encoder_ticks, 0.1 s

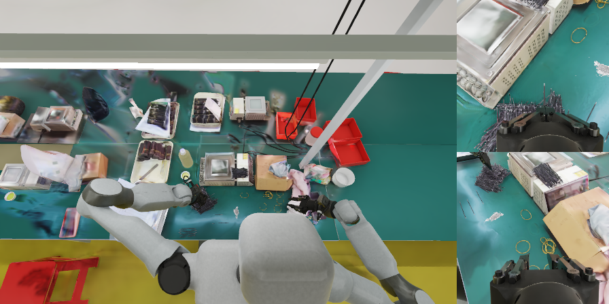R joints 56 -26 -107 123 31 -23 -50, 308 -258 170, 29 58 -76, 89 -46 -1, 32. L joints 131 38 -53 -118 -83 17 -8, 351 178 81, 24 -35 -91, -82 -57 0, 1. Camera 29 58 1330, 44 0 -90, 1 -100 0
2682,1753,834,3448,2406,1781,1475,32,3535,2481,1444,704,1106,2239,1953,1

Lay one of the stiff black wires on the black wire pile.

2682,1753,834,3448,2406,1781,1475,32,3489,2420,1491,747,1174,2235,2040,0
